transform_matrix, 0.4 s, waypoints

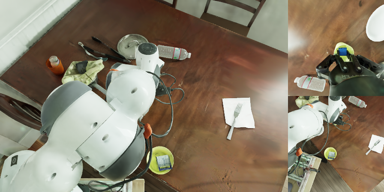R 317 488 72, 0 0 -100, -99 -16 0, 32. Camera 317 -4 1011, -1 45 -89, 100 1 -1
matrix: 0.160 -0.987 -0.004 0.317 -0.987 -0.160 0.002 0.488 -0.003 0.004 -1.000 0.072; gripper: 0.032

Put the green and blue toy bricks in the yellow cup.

matrix: 0.160 -0.987 -0.005 0.317 -0.987 -0.160 0.001 0.486 -0.002 0.004 -1.000 0.074; gripper: 0.047
